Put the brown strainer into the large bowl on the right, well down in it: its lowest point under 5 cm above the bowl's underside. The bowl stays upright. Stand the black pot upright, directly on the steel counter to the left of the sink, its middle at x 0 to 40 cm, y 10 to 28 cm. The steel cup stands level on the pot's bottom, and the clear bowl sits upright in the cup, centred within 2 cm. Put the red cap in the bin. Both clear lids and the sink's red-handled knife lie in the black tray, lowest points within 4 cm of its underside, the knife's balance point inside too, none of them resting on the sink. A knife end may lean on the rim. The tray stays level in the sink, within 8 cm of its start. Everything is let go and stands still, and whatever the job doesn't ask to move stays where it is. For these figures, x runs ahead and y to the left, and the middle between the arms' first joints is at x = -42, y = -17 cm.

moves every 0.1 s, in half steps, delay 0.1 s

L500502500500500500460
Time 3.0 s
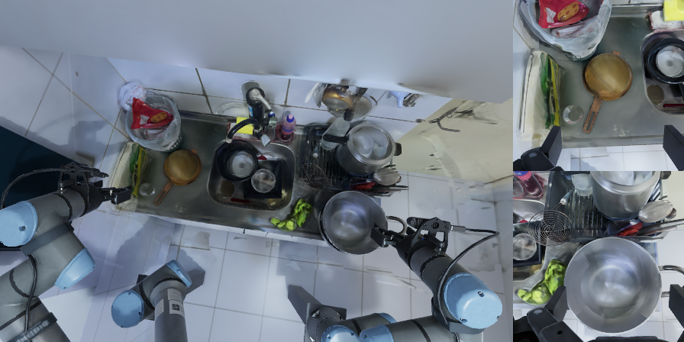C573 R593690268506587549599501487087 L391692300510588547598499481088

L500504500500500500460
L500506502500500500460
L500502502500500500471
L500500500500500500486
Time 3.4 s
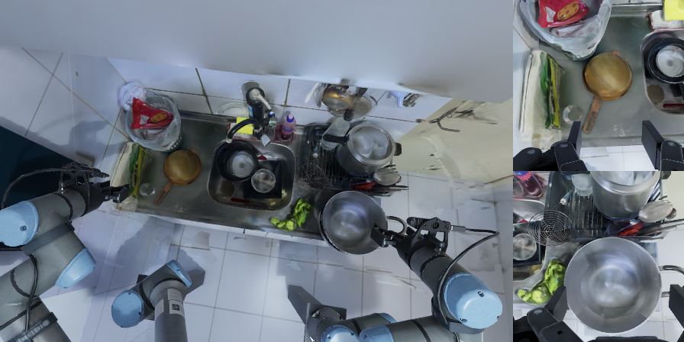C573 R593690268506587549599501487087 L391692301510588547598499481047

L500500500500500500495
hold
hold
hold
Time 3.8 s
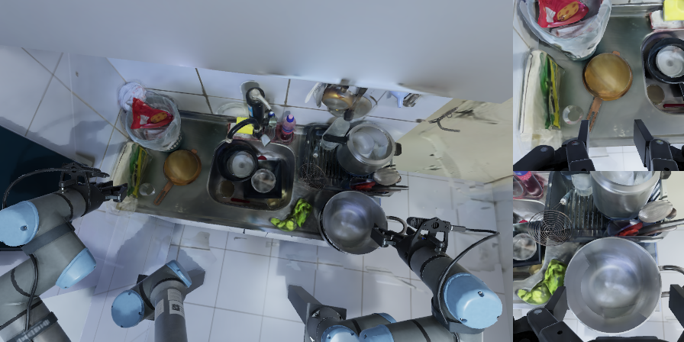C573 R593690268506587549599501487087 L391693301510588547598499481042

L495508507
L486530525496504501500
L473566552492508501500
L465608576489512504500
L464644590487516505500
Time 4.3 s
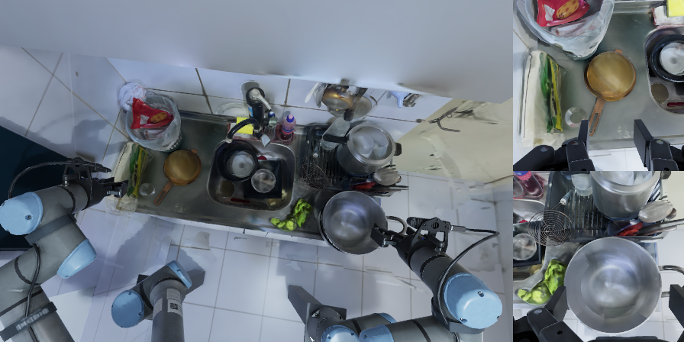C573 R593690268506587549599501487087 L387702308511589544597499478042

L473678595485518507500
L484704588483522505500
L500724573481522508500
L512730553481524508500
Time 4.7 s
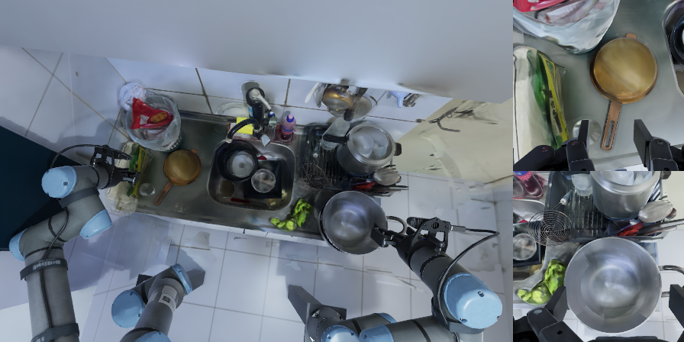C573 R593690268506587549599501487087 L384737324512594533594500466042

L526728530481522508500
L536714507483522507500
L539690491485520507500
L537658479487518507500
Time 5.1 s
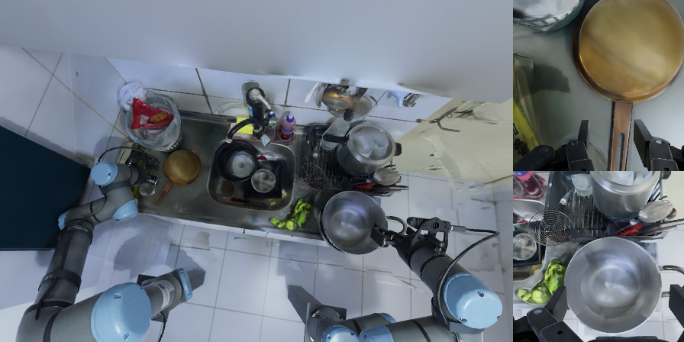C573 R593690268506587549599501487087 L389776327511597521588500453042

L530620476491512504500
L521574482494508503500
L509534492
L502508498
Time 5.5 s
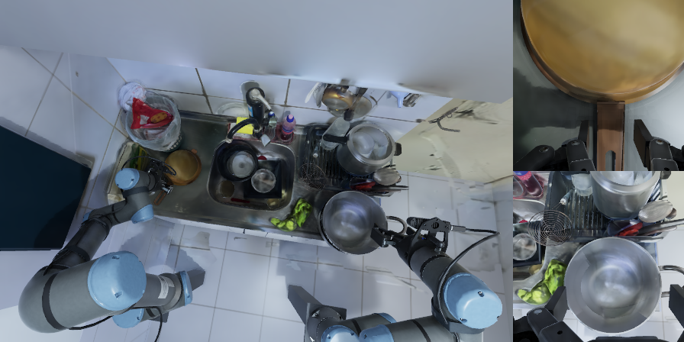C573 R593690268506587549599501487087 L393791324510598517585500448042

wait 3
L500502498
hold
L498504498
L498504498
L498506498
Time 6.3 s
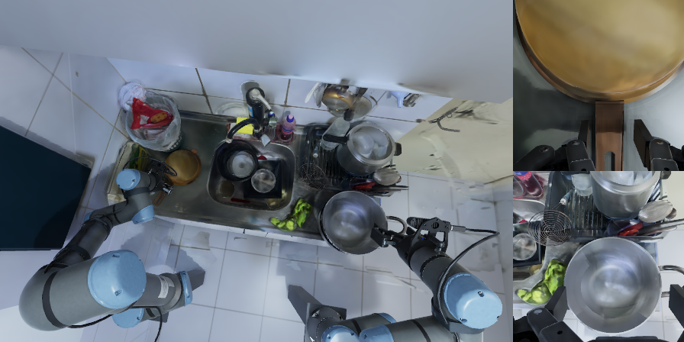C573 R593690268506587549599501487087 L393792324510598517585500448042

L500506498498502500500
L500506498
L500504498
L498504498
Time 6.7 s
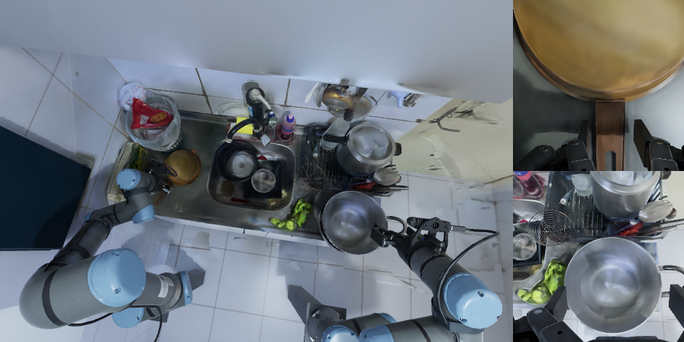C573 R593690268506587549599501487087 L393793324510598516585500447042

L498506498
L500506498
L500506500
L500504500
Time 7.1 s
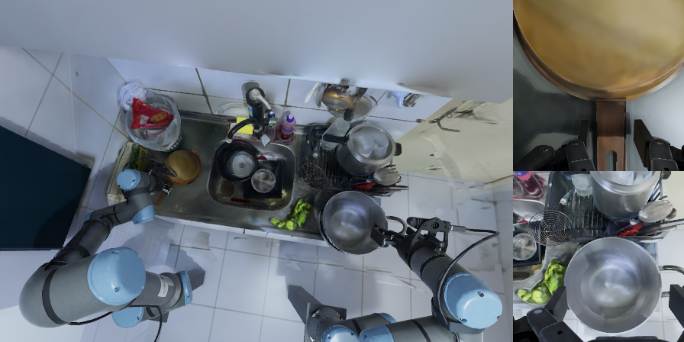C573 R593690268506587549599501487087 L393793324510598516585500447042

L500506500
L500504498
L500506498
L500504498
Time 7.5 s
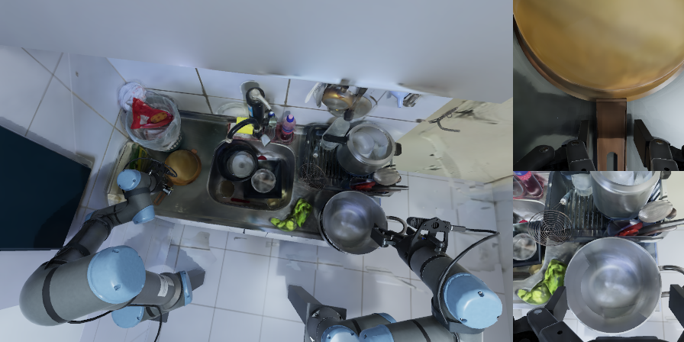C573 R593690268506587549599501487087 L393794323510598516585500447042

L500504500
L502504500
L502506500
L502506500
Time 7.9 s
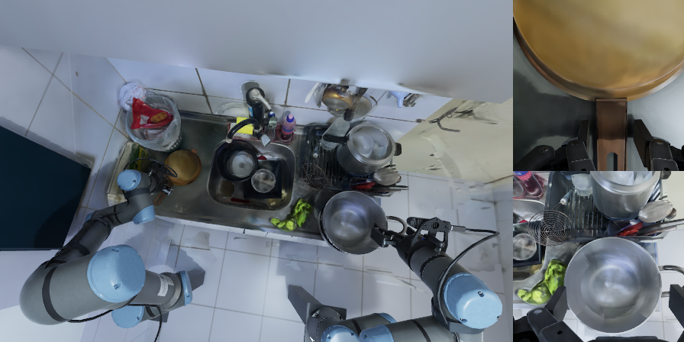C573 R593690268506587549599501487087 L393795324510598516585500447042

L500506500
L500504500
L500504500
L500504500
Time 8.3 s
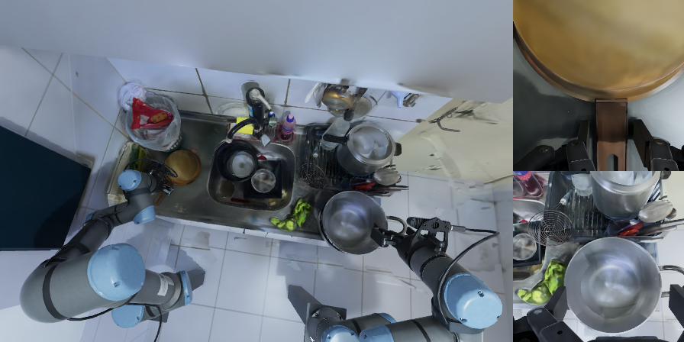C573 R593690268506587549599501487087 L393795324510598516585500447042

L500506500
L502506498
L500500500
hold
hold
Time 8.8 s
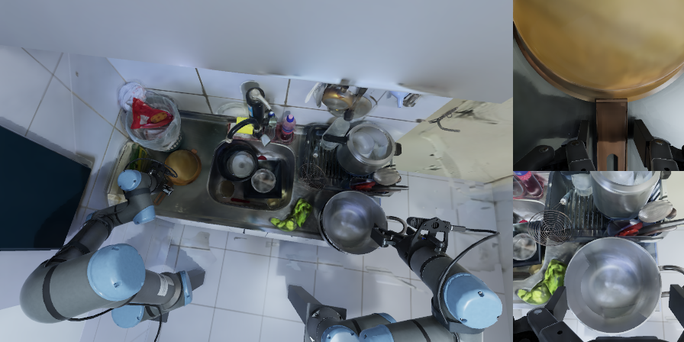C573 R593690268506587549599501487087 L393795324510598516585500447042

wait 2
L500498502
L500496500
L500496500502500500460
L500496500502502500460
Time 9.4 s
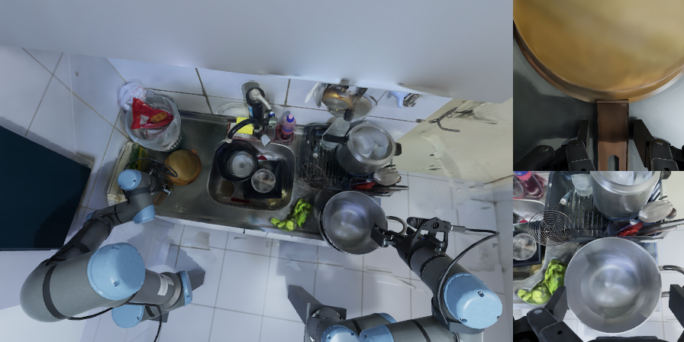C573 R593690268506587549599501487087 L393795324510598516585500447042

L500498500502502500460
L502494498500500500473
L500496500500500500473
L502496498500500500473
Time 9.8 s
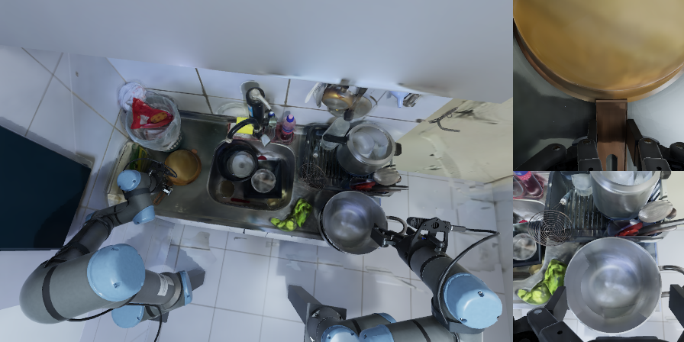C573 R593690268506587549599501487087 L393795324510598516585500447028

R500488500 L500486500
R500476500 L500474500
R513450485 L514448497
R527434469 L526430497
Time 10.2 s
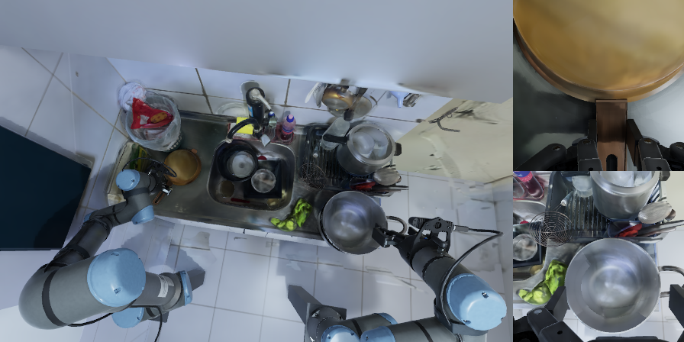C573 R594687267506587549599501487087 L393791323510598516584500446028

R538418456 L556414494
R540414454 L573412490
R540414454 L591412485
R540416454 L591414485
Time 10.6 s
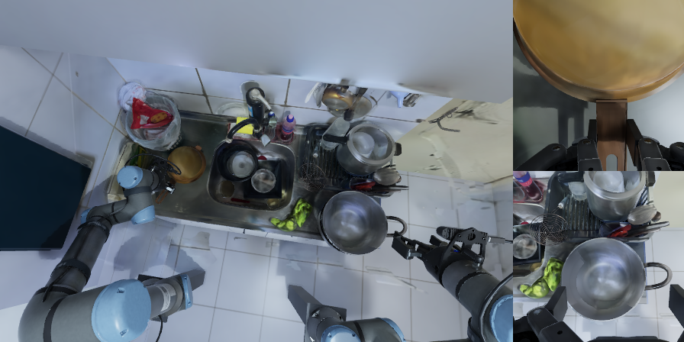C573 R601671259506587549599501487087 L405776322510598516584500446028

R534418463 L594416482500506500490
R529418468 L594416482500512500490
R513422485 L595418476502526500490
R507424493 L595420474502536500490
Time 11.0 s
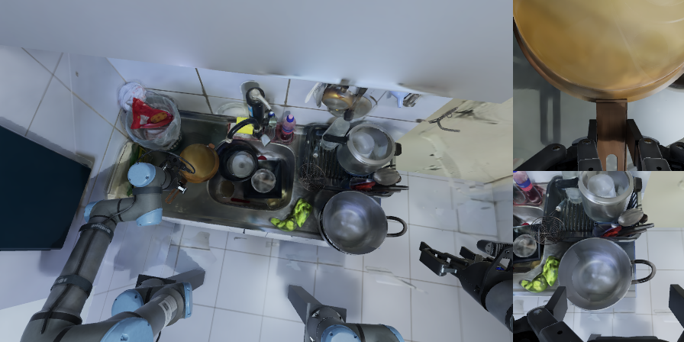C573 R606657253506587549599501487087 L422761318511598515581500441028

R500426502 L598422469502544500490
R500426500 L598422471500544500490
R498426500 L598422469500544500490
R498424500 L598422469500544500490
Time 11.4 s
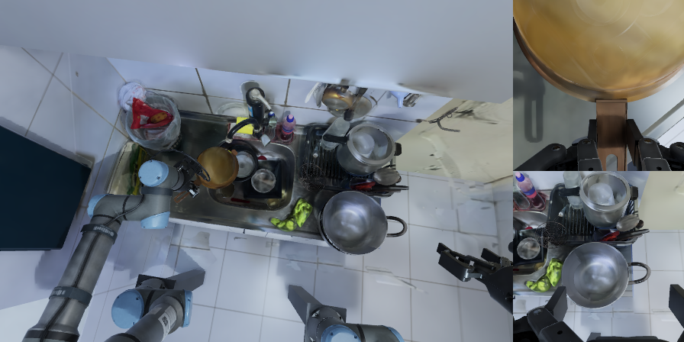C573 R606643253506587549599501487087 L439747313515598512562500421028

R500424502 L598422469502544500490
R500424502 L598422469502544500490
R500454502 L561450480500530500490
R500480500 L527478491500514500490
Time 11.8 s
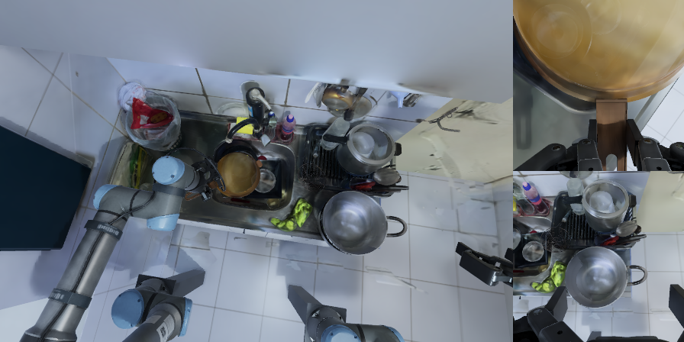C573 R606630253506587549599501487087 L456734308518598508539501408028

hold
hold
hold
hold
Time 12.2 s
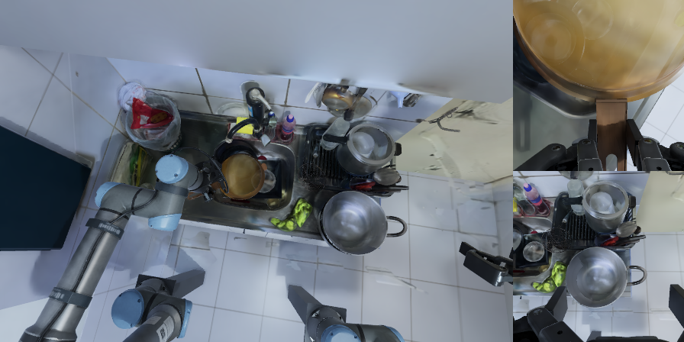C573 R606630253506587548599501487087 L456734308518598508538500408028

L514498501
L557496510500504500490
L619494518498508500490
L687498518498514500490
L742506501498516500490
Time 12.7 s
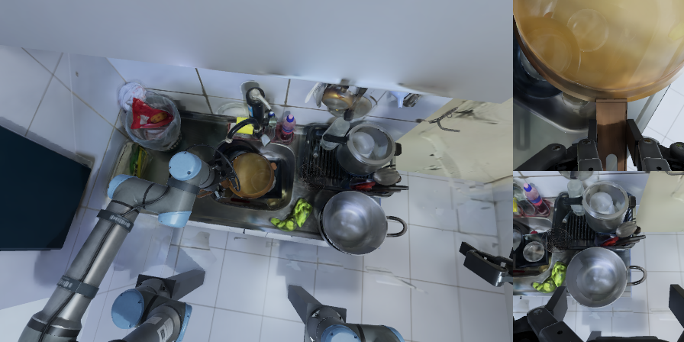C573 R606630253506587549599501487087 L473733310518598506535500406028

L787520468500518502490
L812536429500518502490
L705530441500512500490
L700540417500512500490
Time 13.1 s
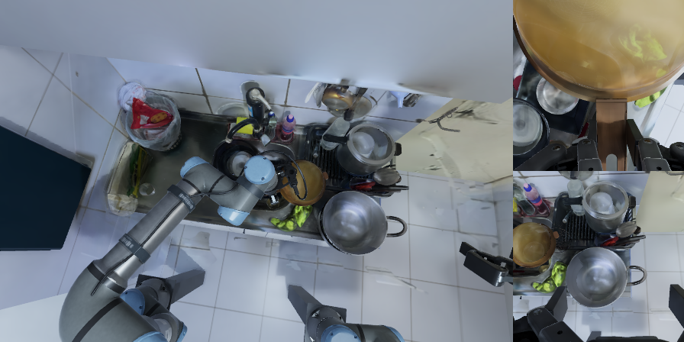C573 R606630253506587549599501487087 L524738301518598504524500403028

L703548390500512500490
L684542398500512500490
L645544397500510500490
L621538406500508500490
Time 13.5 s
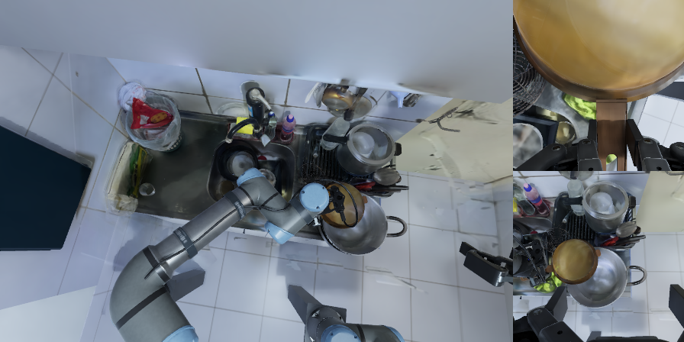C573 R606630253506587549599501487087 L551744286518598503519500402028

L623538399500508500490
L552520453
L512508488
hold
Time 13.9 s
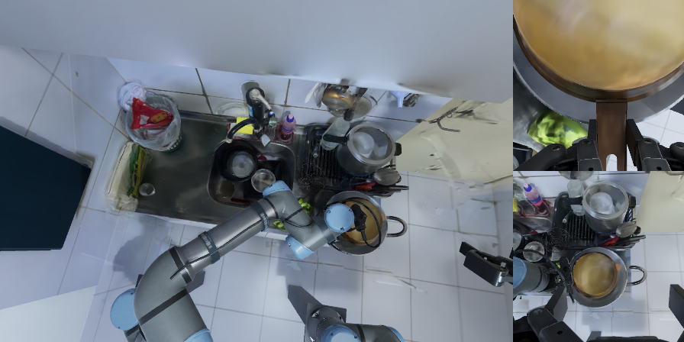C573 R606630253506587549599501487087 L567749273519598502515500401028

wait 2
L498510500499500514490
L498516500495500529490
L498522498493500540490
L498522498494500542490
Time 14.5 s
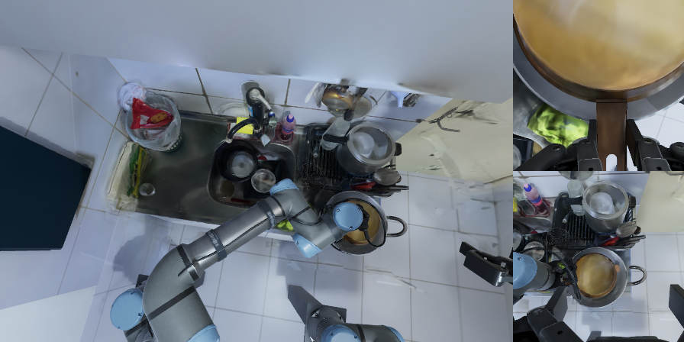C573 R606630253506587549599501487087 L566751273504600500515500401028

L496522499494500542490
L498522500494500542490
L496522499493500540490
L498522498495500540490
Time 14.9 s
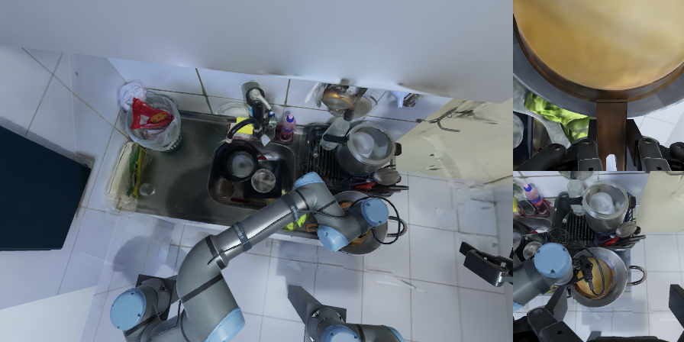C573 R606630253506587549599501487087 L566755273478598496515500401028

L498520498497500525490
L500518500498500513490
L498510498498500502525
L500500500500500500525
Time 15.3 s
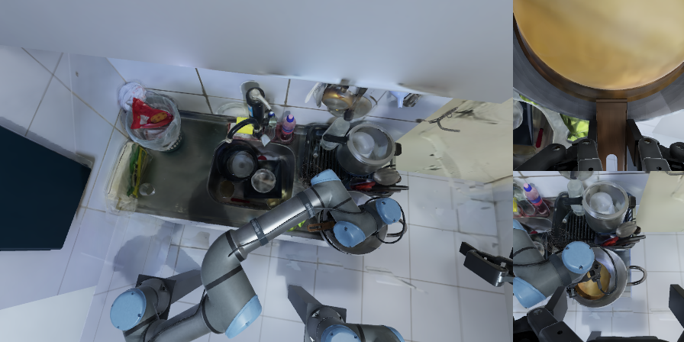C573 R606630253506587549599501487087 L565757273467594495515500401028

L500500500500500500525
L500500500500500500518
L500480500500500500505
L498474498
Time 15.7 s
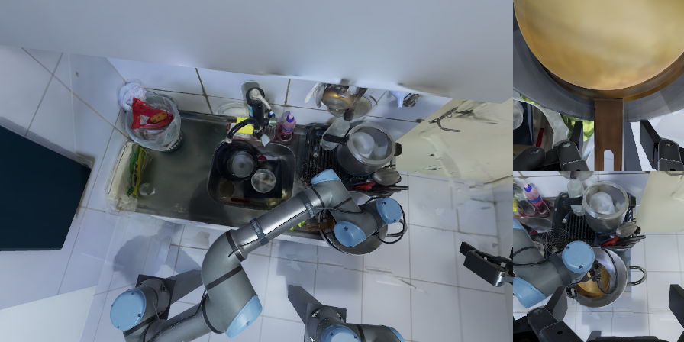C573 R606630253506587549599501487087 L565757273467594495515500401052

L483444497502500487482
L469428496503500475482
L442412497505490473478
L433412502506480478493
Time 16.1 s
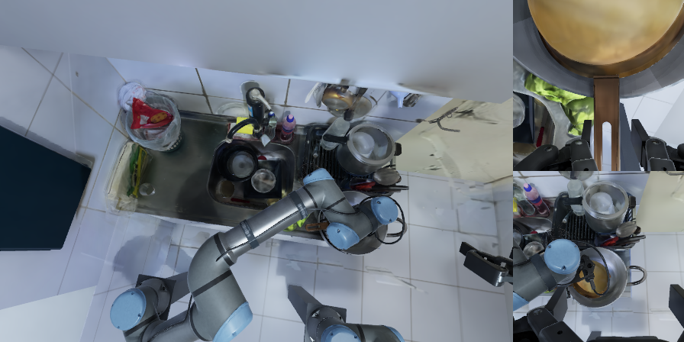C573 R606630253506587549599501487087 L560746273478597496516500401034

L420426505504468489500
L416426508504464491500
L414430508503462493500
L412430509503462493500
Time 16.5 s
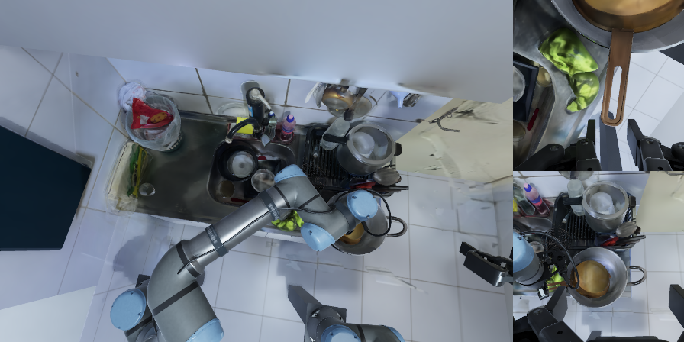C573 R606630253506587549599501487087 L545733274485599495537501407030

L412430509503462493500
L412430509503462493500
L446454506501476496500
L476478503502490498500
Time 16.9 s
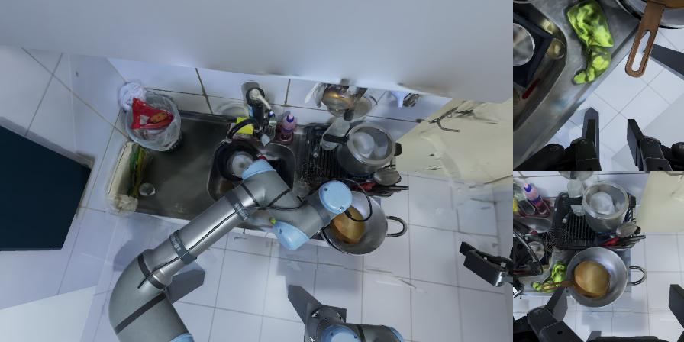C573 R606630253506587549599501487087 L531722275490599493557500418030

hold
hold
L500496500
L500496498
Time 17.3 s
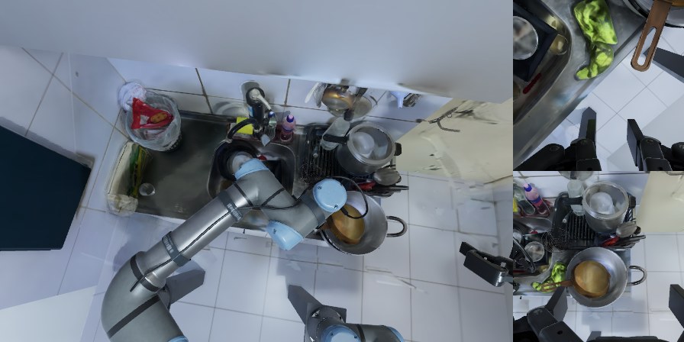C573 R606630253506587549599501487087 L531722275490599493557500418030

L500496500
hold
L499506506500496500500
L495522527502486498500
L486546558503472495500
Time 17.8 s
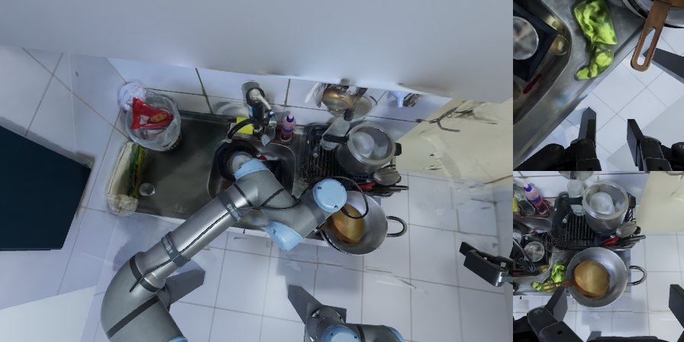C573 R606630253506587549599501487087 L530722277490599494559501419030

L474574586503456493500
L460592609505444493500
L444610625506434491500
L426624636506426491500
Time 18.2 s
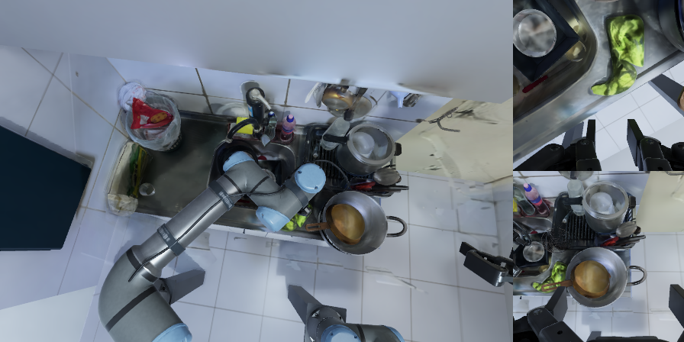C573 R606630253506587549599501487087 L524737295497600495581500442030

L406634636506418489500
L387636633506412489500
L370640620506410487500
L359634606506410487500
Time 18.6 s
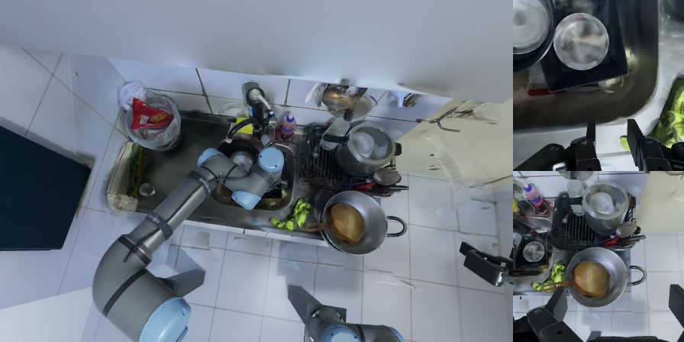C573 R606630253506587549599501487087 L505761319506600500599494491030

L352628587506410487500
L352614567506414487500
L356602548505420485500
L367588531503428485500
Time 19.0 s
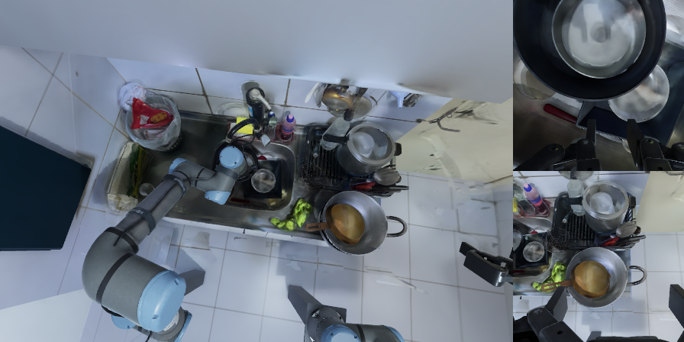C573 R606630253506587549599501487087 L479782332512599509589485543030

L381572518504436487500
L404556508502448489500
L427542500501462494500
L457524498501476496500
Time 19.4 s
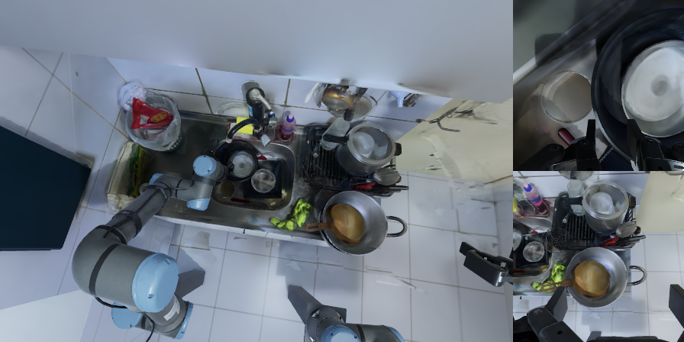C573 R606630253506587549599501487087 L460793335515598516568478570030

L481512497500490498500
L496506499
hold
hold
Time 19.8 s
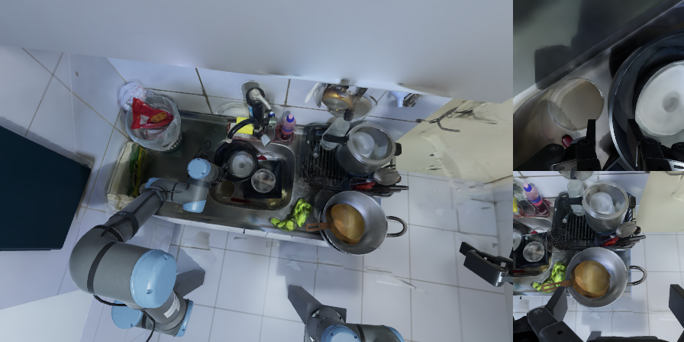C573 R606630253506587549599501487087 L458794334515597517564478573030

hold
L500512502
L501520506
L503526507
L503526507
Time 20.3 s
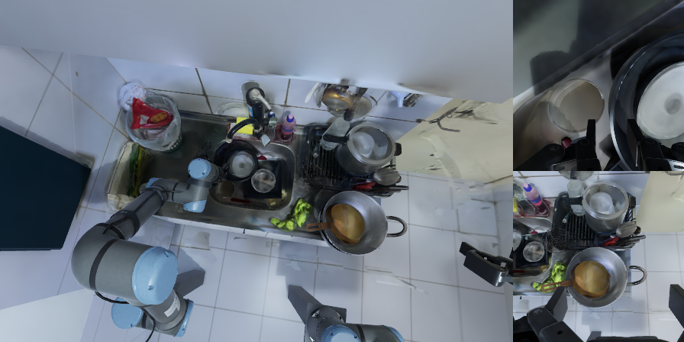C573 R606630253506587549599501487087 L458797335515597517564478573030

L505526505
L505524503
L505524503
L505524503
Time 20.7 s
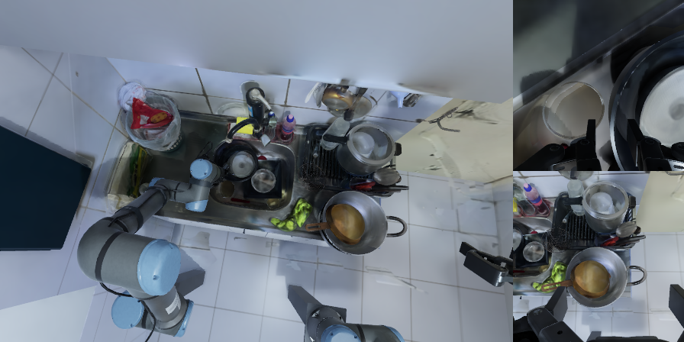C573 R606630253506587549599501487087 L459801336515597517564478573030

L505520503
L503516504
L500508502500500500470
L500504500500500500470
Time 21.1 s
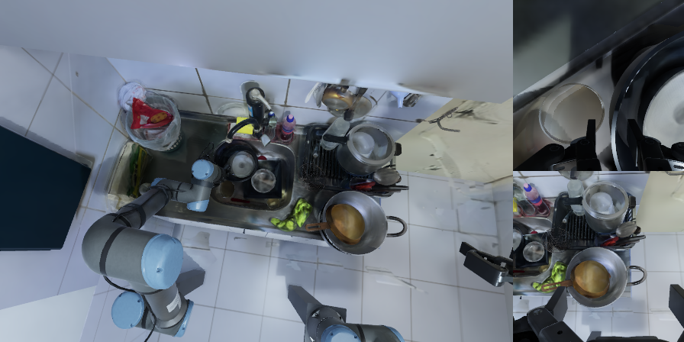C573 R606630253506587549599501487087 L459804337515597517564478573030

L500500500500500500470
L500500500500500500486
L500500500500500500495
L500500500500500500495
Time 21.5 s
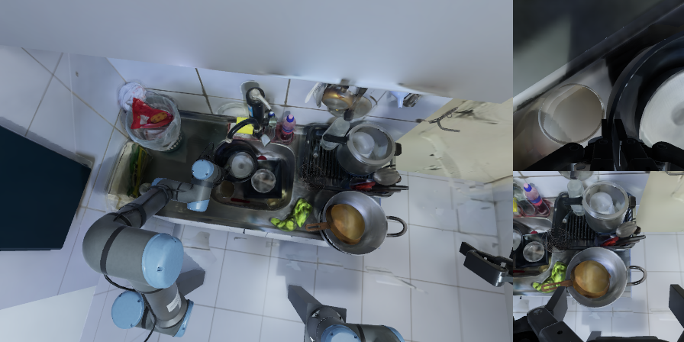C573 R606630253506587549599501487087 L459804337515597517564478573006

L500490500500500500495
L500480500
L500460500
L500442502
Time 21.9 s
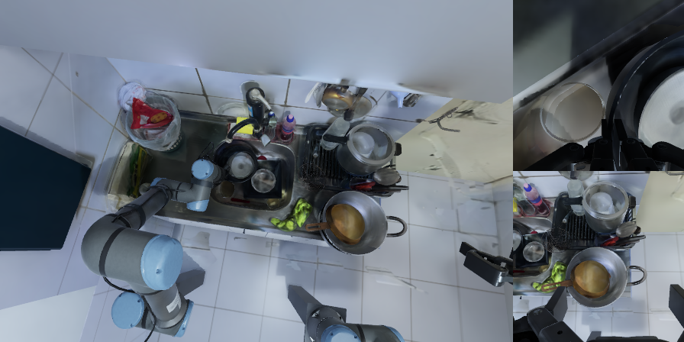C573 R606630253506587549599501487087 L459802336515598516564478573006

L501422504504500497495
L501410504507500495495
L503402504511500492495
L502400502513500492495
